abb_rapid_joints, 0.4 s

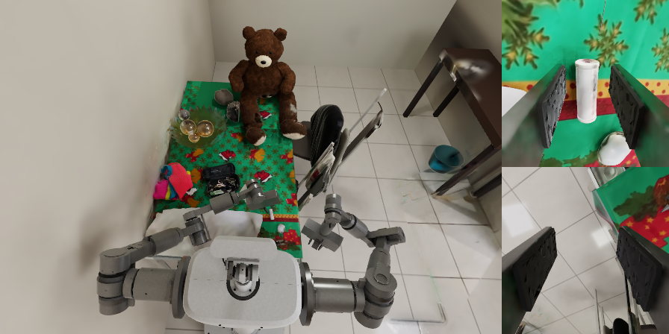R joints 152 -61 -128 -123 86 133 -69, 277 -319 147, 1 0 -100, 50 87 0, 44. L joints -129 -115 153 -58 -29 77 -75, 499 -111 37, 5 -33 -94, 16 -93 34, 31. Camera -150 -16 1395, 57 2 -82, 5 -100 2
T_ROB_R: MoveAbsJ [152.1,-61.1,-128.2,-122.5,86.1,133.3,-69.1], vmax, fine, tool0;
T_ROB_R: g_MoveTo 43.7;
T_ROB_L: MoveAbsJ [-128.7,-114.7,153.2,-57.8,-29.3,77.1,-75.2], vmax, fine, tool0;
T_ROB_L: g_MoveTo 31.4;

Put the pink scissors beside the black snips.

T_ROB_R: MoveAbsJ [152.3,-61.2,-128.2,-122.5,86.0,133.2,-69.1], vmax, fine, tool0;
T_ROB_R: g_MoveTo 44.5;
T_ROB_L: MoveAbsJ [-129.0,-115.4,151.4,-59.9,-28.3,80.1,-84.2], vmax, fine, tool0;
T_ROB_L: g_MoveTo 91.4;
